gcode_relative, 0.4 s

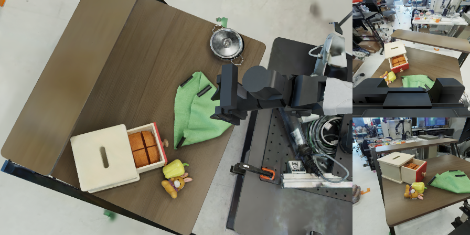R 391 49 214, 79 19 -59, 21 -98 -3, 44. Camera 417 316 1199, 6 -22 -97, -96 -28 1

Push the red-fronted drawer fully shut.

G91 G1 X21.9 Y20.8 Z-35.2 A0.3 B-2.5 C6.2 S44.4
